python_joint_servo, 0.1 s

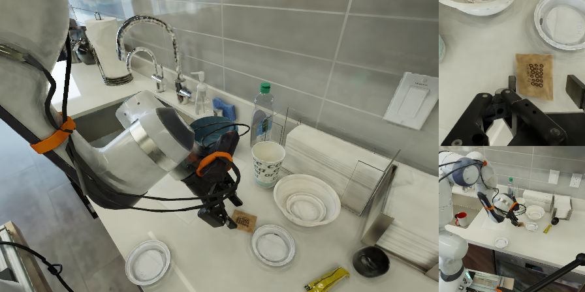R joints -12 15 -16 -137 -94 164 -51, 479 -263 32, 26 -52 -81, -90 -44 0, 62. Camera 221 -464 497, 57 54 -62, 66 -75 -4
arm.servo_j([-0.210, 0.262, -0.281, -2.393, -1.646, 2.854, -0.897])
arm.gripper.move(0.062)

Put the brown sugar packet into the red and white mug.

arm.servo_j([-0.218, 0.312, -0.282, -2.352, -1.677, 2.869, -0.863])
